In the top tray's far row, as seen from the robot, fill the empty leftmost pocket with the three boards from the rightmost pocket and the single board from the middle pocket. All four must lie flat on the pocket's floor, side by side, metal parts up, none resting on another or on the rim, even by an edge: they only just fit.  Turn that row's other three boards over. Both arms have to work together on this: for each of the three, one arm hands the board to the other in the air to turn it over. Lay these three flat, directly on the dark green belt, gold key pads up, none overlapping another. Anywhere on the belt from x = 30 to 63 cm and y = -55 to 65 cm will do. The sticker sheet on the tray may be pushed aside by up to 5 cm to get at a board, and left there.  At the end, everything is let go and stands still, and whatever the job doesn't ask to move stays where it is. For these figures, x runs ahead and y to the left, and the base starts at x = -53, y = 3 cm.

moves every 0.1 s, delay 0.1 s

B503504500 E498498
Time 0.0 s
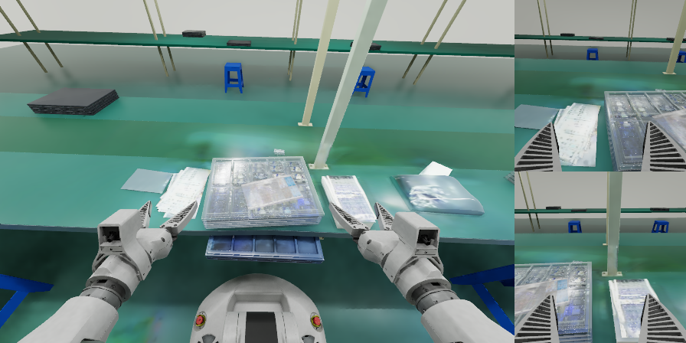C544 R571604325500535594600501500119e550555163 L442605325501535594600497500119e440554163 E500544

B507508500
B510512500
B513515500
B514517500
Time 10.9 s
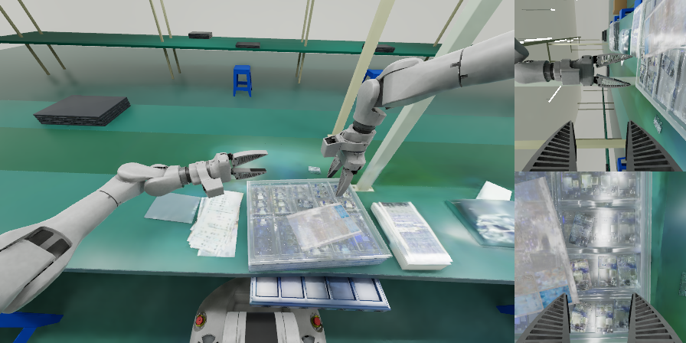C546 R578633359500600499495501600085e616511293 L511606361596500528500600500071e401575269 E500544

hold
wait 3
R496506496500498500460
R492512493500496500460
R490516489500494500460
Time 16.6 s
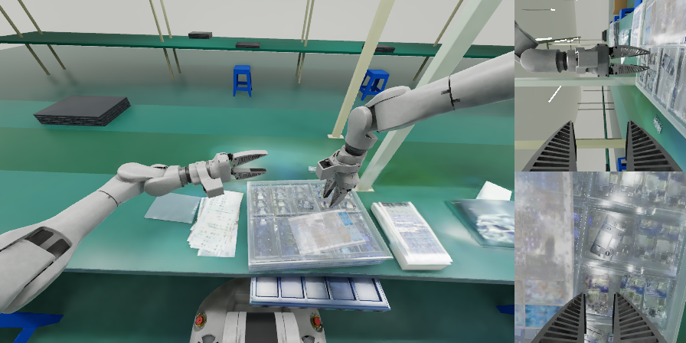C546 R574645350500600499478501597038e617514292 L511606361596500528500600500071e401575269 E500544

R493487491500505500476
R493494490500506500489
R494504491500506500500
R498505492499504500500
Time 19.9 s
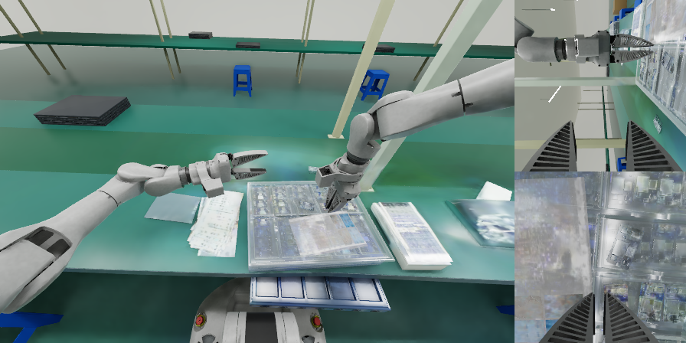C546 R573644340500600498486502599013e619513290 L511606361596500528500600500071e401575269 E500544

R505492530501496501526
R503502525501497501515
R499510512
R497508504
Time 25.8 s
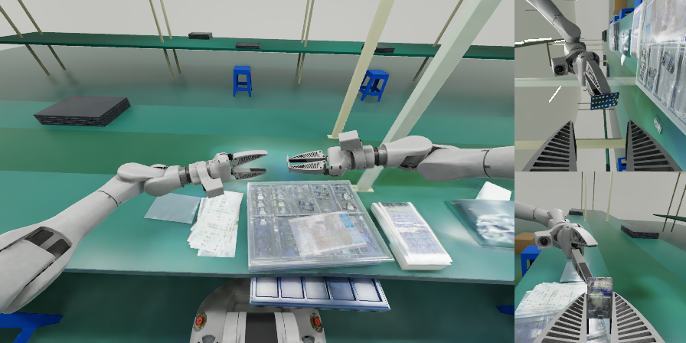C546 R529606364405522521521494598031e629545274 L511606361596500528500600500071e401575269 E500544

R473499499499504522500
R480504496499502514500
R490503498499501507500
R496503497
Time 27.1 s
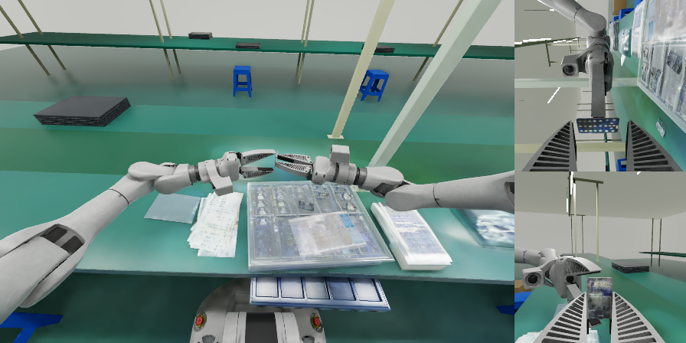C546 R521605364403500526526500597031e623558277 L519606363596501528500600500071e405577272 E500544

L508498505
L503499503
L500500502501500499495
L500500501501500499495
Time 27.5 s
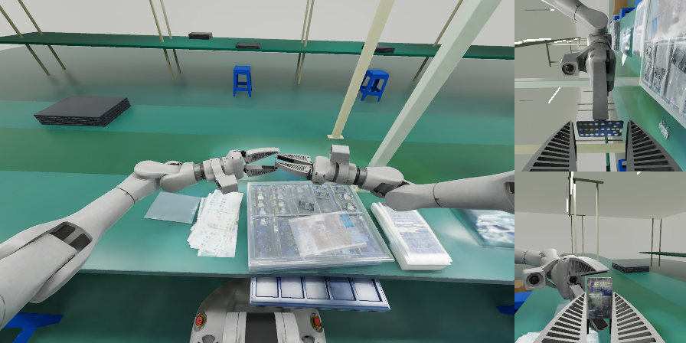C546 R521605364403500526526500597031e623558277 L521605364596500528500600500068e406578273 E500544

L500500501500500500492
L500500500500500500492
L500500500500500500492
L500501500500500500492
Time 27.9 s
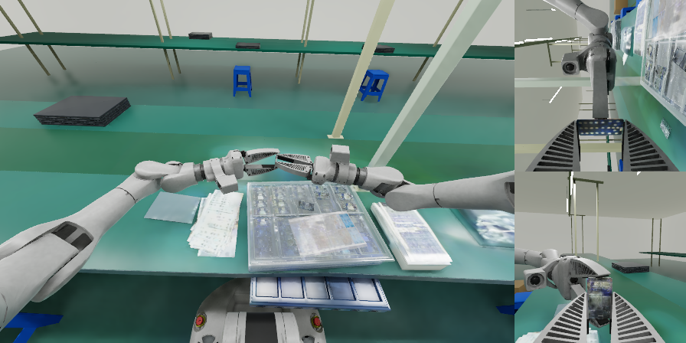C546 R521605364403500526526500597031e623558277 L521605365596499528500600500060e407578274 E500544

L500500500500500500495
R500501500500500500514 L500501500500500500495
R500501500500500500511 L500501500500500500506
R512502497500500499507 L488503500500499503500
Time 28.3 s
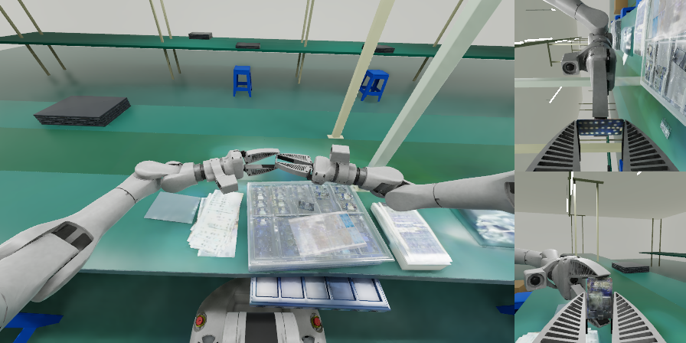C546 R521605364403500526526500597041e624557277 L521605365596499528500600500060e406577273 E500544

R525503493500500498500 L477506500500499505500
R536511490499498485495 L471519516502497517500
R539519487498495472495 L471531531504496528500
R540513494499494466492 L470528543506495533500
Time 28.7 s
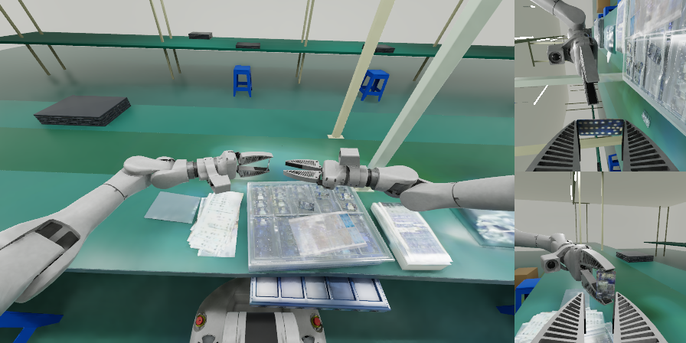C546 R532612357404520519519498598036e628550272 L512614369593521531477597502060e403573274 E500544

R538510498500495466492 L470527545506495534500
R536510498500495466492 L471527544506495534500
R536511496500494465492 L471526545506495534500
R535512496500494465492 L472525545506495533500
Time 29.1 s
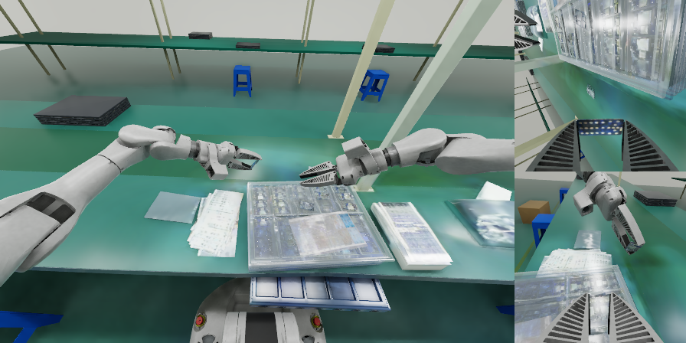C546 R548622352428568509506493600021e633531269 L497631387565565540429570504060e405564283 E500544

R535513493499494465492e495456515 L474524546507495533500
R535515491498493465500e489452525 L474524546507495533500
R535511496500492464500 L476524545506496533500
R534517493500492465500 L478524544505496532500
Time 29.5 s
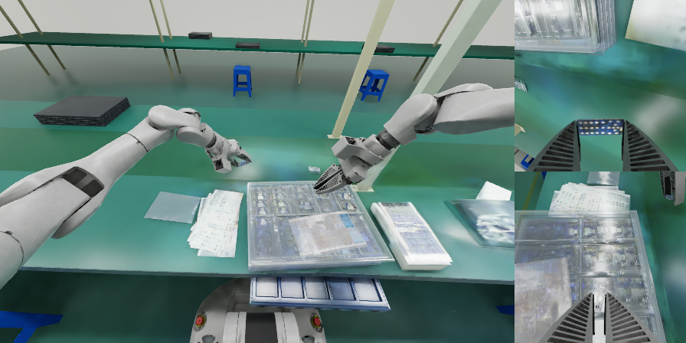C546 R560628348462592502495496600014e629518275 L485644402530583547406533502059e415560294 E500544

R536522489499492465500 L480524543505495530500
R527526491499494473500 L489523531504497520500
R518529495499496482500 L497524519503498512500
R509529496499498492500 L499524508502499505500
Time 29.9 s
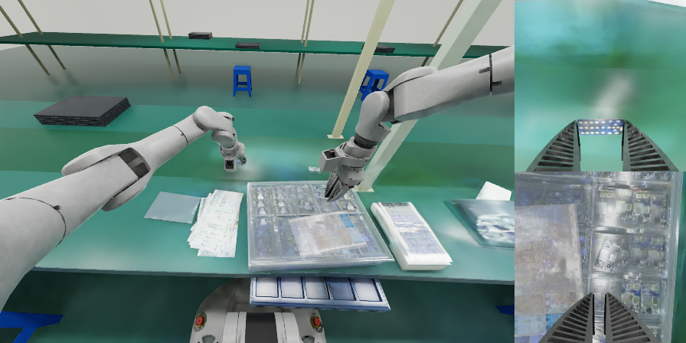C546 R570637344497600499486500599014e620509287 L478655414500585552400500498059e431557304 E500544

R504525498499499497500 L503522502
R503514501 L501514500
R501506503 L501507499
R500501504 L501502500
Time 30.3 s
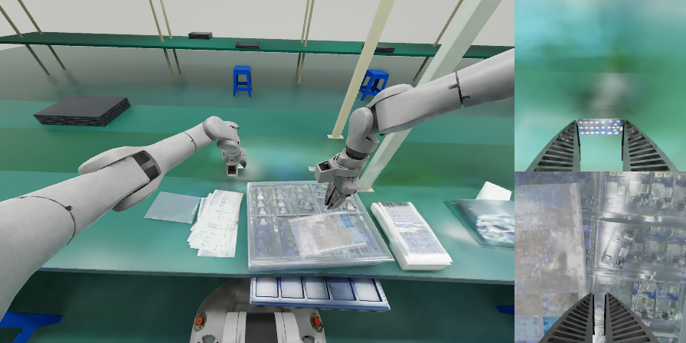C546 R571644343500600498486502599014e617511291 L479660415499585553400500498059e435558305 E500544

R500500504
R501500503
R501500503
R501500503
hold
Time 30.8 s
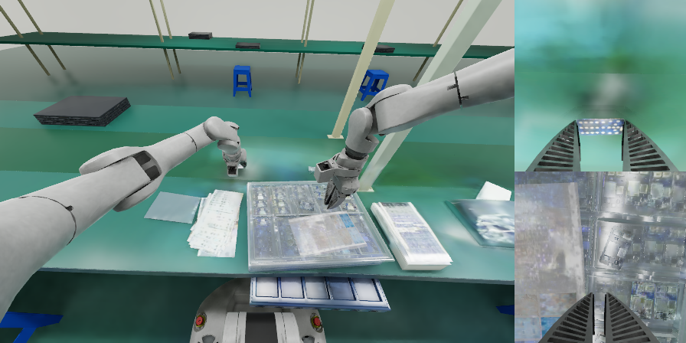C546 R571644343500600498486502599014e617511292 L479660415499585553400500498059e435558305 E500544

hold
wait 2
R500495506500501500511 L499505499
R500489512500502500511 L499509499
R500492528500503500507 L500510499
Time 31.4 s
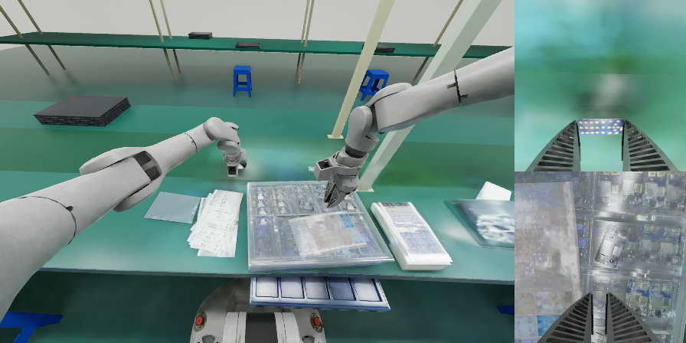C546 R572642346500600499487501599023e615512293 L478662415499585553400500498059e435558305 E500544

R499496541500505500500 L500508499
R499504541499505500500 L500505499
R499508535499504500500 L500503499
R499513518 L500501500499500500514
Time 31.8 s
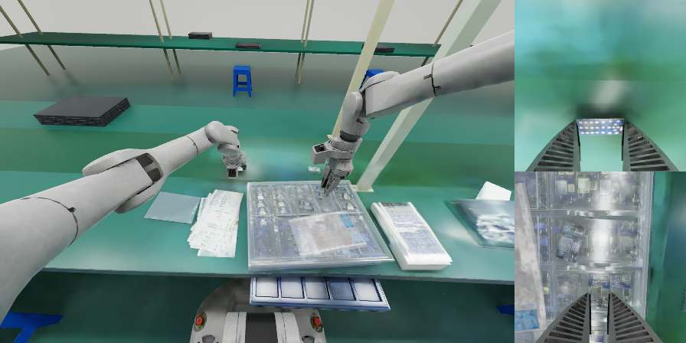C546 R572641364500600501493499600024e610515298 L479664415499585553400500498059e436559305 E500544

R499517503 L500501500499500500512
R498512497 L500499501500500500508
R497505498
R497501499
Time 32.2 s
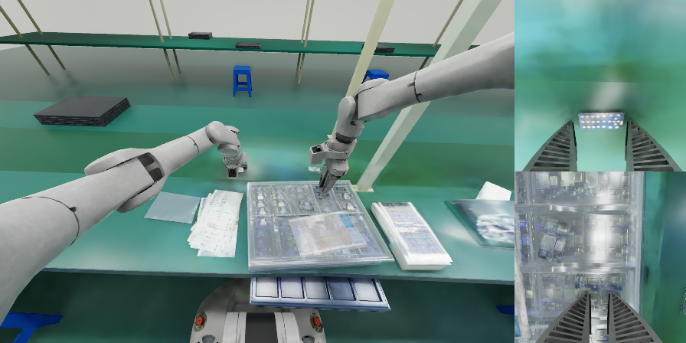C546 R572645365501600500493500600024e608518301 L479664415499585552400500498070e437559306 E500544

R498500499
R498500499
R498500499
hold
hold
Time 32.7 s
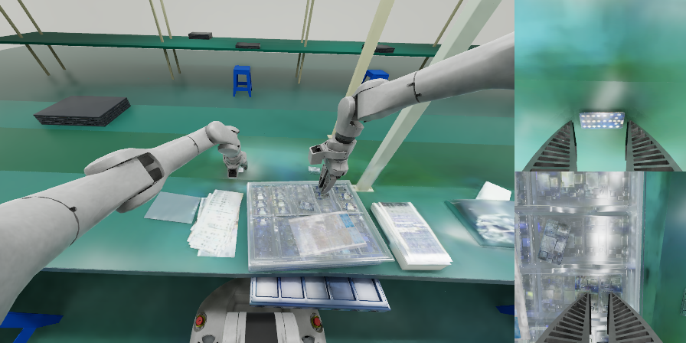C546 R571645365500600500493500600024e608519301 L479664415499585552400500498070e437559306 E500544

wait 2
R500505500
R501509499
R500509499
R500506499
R502504500
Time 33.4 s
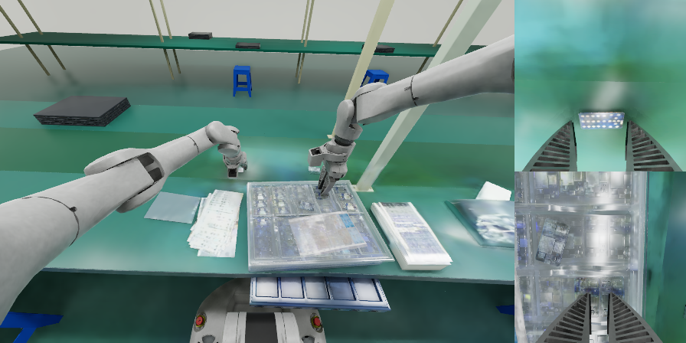C546 R571648365500600499493501600024e608520301 L479664415499585552400500498070e437559306 E500544

R503503500
R503502498500499500506
R503501496500499500506
R503501495500499500511
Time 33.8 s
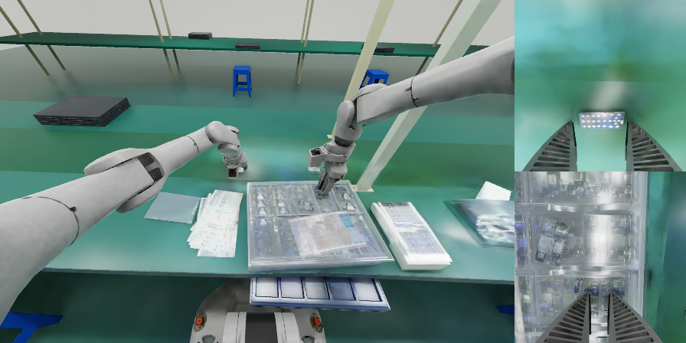C546 R571648365499600500493500600026e608520301 L479664415499585552400500498070e437559306 E500544

R503502494499500500509
R503502495499500499506
R502501496
R501499496
